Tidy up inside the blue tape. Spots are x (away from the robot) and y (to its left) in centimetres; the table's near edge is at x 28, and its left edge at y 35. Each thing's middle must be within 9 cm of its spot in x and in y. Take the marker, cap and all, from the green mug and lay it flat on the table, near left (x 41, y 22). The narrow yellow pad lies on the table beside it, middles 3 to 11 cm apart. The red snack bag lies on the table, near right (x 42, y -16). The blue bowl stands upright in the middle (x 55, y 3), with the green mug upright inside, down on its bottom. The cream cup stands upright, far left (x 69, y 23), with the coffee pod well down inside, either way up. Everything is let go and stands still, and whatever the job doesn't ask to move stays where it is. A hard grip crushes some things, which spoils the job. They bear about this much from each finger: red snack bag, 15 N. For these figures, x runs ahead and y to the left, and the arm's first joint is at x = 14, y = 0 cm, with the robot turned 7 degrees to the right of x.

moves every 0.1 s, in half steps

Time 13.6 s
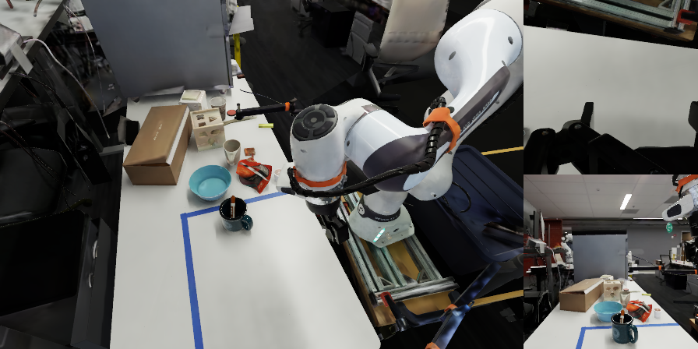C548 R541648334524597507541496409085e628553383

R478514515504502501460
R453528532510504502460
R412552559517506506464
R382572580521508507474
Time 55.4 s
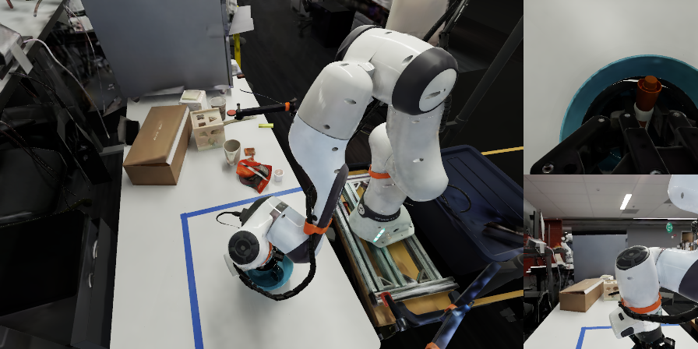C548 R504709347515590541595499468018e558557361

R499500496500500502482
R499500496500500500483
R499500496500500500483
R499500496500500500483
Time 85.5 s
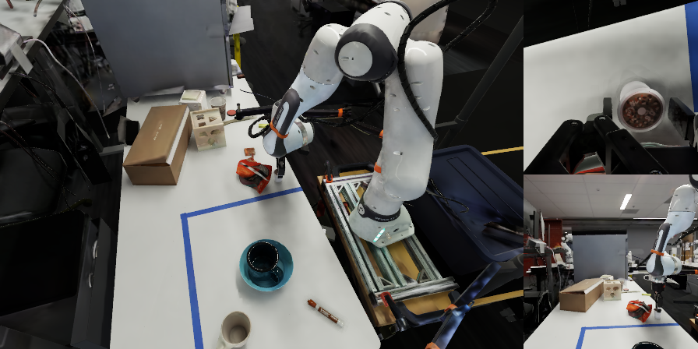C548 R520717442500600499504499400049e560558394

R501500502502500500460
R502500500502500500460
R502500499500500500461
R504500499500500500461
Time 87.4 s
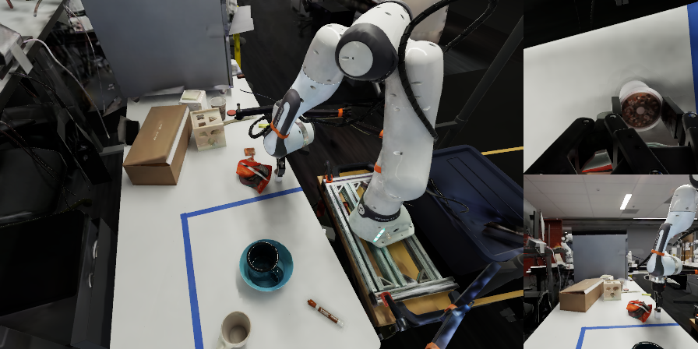C548 R520716442500600500504500400039e561557394

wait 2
R500484498
R501466494
R500456482499502498490
R497446470
R491446461498506500490
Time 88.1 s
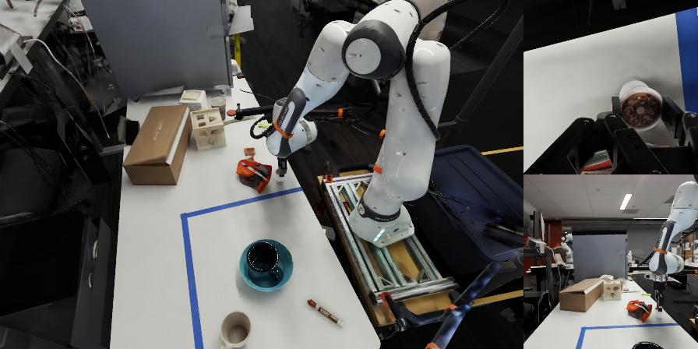C548 R521714440502600500505499400039e564555392

R490450458498508500490
R492454459496508499490
R493458463496508499490
R491460463498508500490
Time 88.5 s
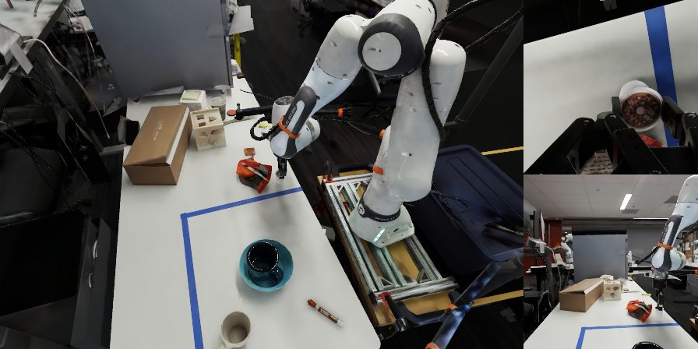C548 R521709433502600498503498400039e570552389

R489460460498510500490
R488456448496510499490
R485450435497512497490
R482438405495514497490
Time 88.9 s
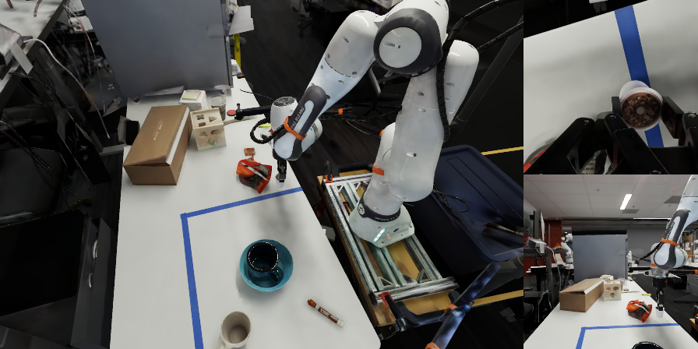C548 R520706425504600496500496400039e576550386

R477430377495518497490
R472424355494520499490
R470422344496522499490
R466424343498526500490
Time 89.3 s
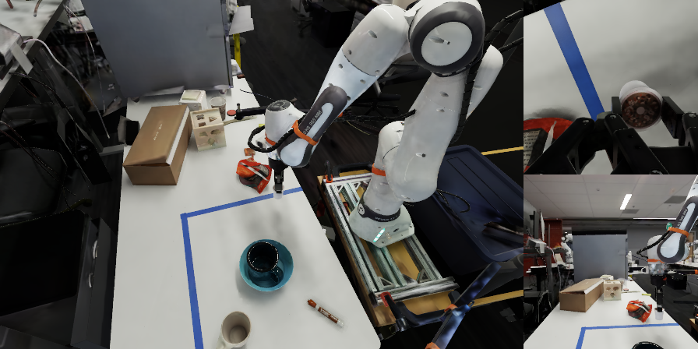C548 R516698403505600492492492401039e587547381

R464430345500528500490
R456438345504530501490
R450444344504530501490
R446450341504532501490
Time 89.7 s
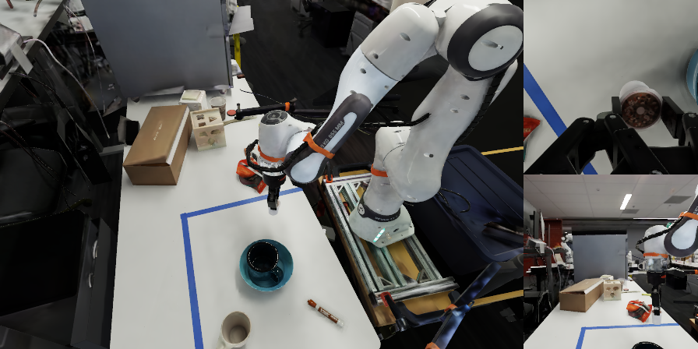C548 R511691379504600493481494402039e594546376

R445454338504532499490
R442454342504532499490
R442456342503530497490
R440458341503530497490
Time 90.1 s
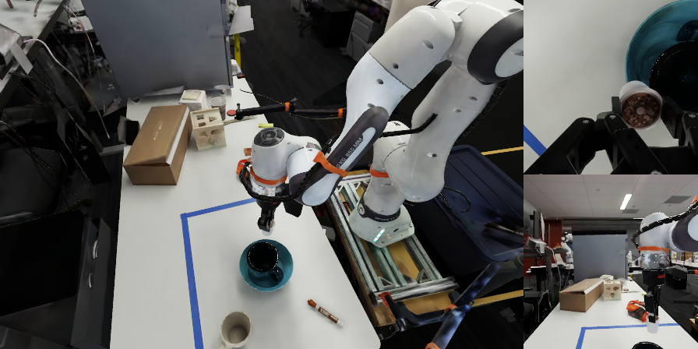C548 R505686356502600496469497405039e594546372

R441464337503530495490
R438472332503532495490
R437480328503532495490
R436490326503534495490
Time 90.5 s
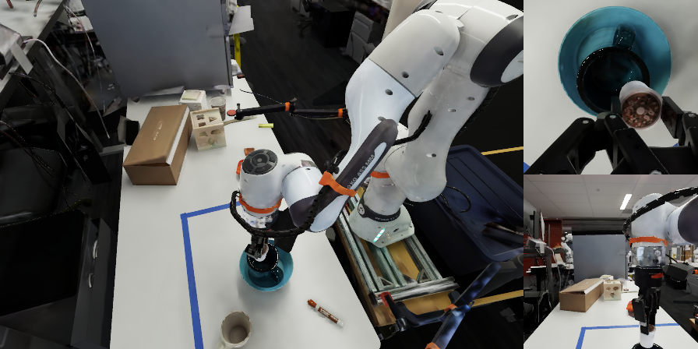C548 R499681331501600496456497410039e588547368

R433498327503534495490
R430510331505536497490
R429520334505536497490
R432526349507534498490
